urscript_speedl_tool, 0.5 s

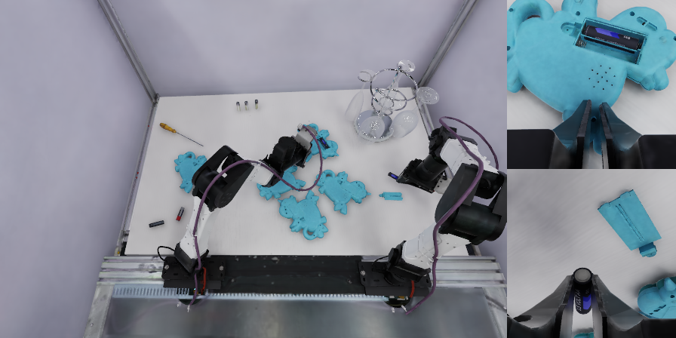R 445 875 431, 1 100 2, -63 2 -78, 13. L 145 890 571, 68 32 66, 70 0 -72, 7. Camera 934, -6 87 49, 100 6 0

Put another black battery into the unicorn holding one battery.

speedl(in_tool([-0.097, 0.100, -0.065, 0.22, 0.00, -1.40]), a=5) # right
rq_move(255) # right
speedl(in_tool([0.000, 0.000, 0.000, -0.01, 0.00, 0.00]), a=5) # left
rq_move(233) # left
